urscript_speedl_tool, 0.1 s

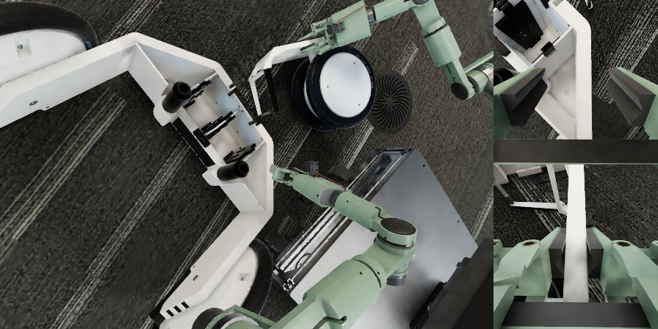R 456 740 365, -68 70 -22, -31 0 95, 16. L 326 630 -42, -15 95 26, 97 19 -14, 61. Camera 873, 33 94 -4, 95 -33 0

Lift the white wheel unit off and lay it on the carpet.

speedl(in_tool([-0.001, 0.004, 0.010, 0.00, 0.00, 0.00]), a=5) # right
rq_move(255) # right
speedl(in_tool([0.000, 0.000, 0.000, 0.00, 0.00, 0.00]), a=5) # left
rq_move(45) # left
